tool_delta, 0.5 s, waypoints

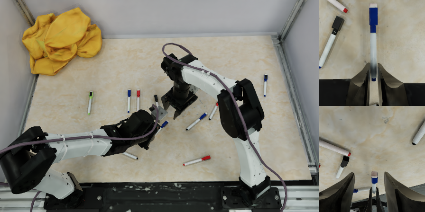R 20 905 474, -7 100 -4, 71 2 -70, 44. L -58 918 380, 47 72 50, 73 0 -69, 8. Camera 975, -3 87 48, 100 3 0

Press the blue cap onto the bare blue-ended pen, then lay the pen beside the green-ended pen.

R628558487495498481501 L493365461531499467492
